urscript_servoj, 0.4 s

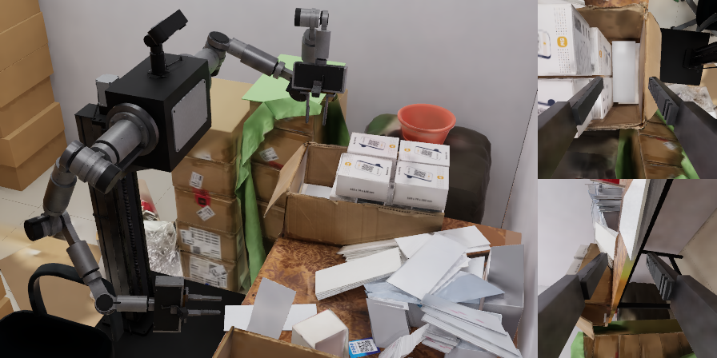R joints 62 -94 -64 -79 116 59 -49, 289 -308 11, 89 43 -13, -5 -20 -98, 40. L joints -159 -87 118 -102 -72 135 9, 408 226 353, 3 -27 -96, -100 -9 -1, 48. Camera 872 -1473 1331, -28 78 -56, 94 34 0
servoj([1.0769, -1.6435, -1.1213, -1.3761, 2.0240, 1.0382, -0.8609]) # right
rq_move(144) # right
servoj([-2.7679, -1.5121, 2.0613, -1.7736, -1.2508, 2.3522, 0.1603]) # left
rq_move(123) # left

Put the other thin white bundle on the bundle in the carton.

servoj([1.1552, -1.6754, -1.0968, -1.2036, 2.1278, 1.1438, -0.8965]) # right
servoj([-2.7720, -1.5159, 2.0626, -1.7706, -1.2475, 2.3490, 0.1581]) # left
rq_move(122) # left
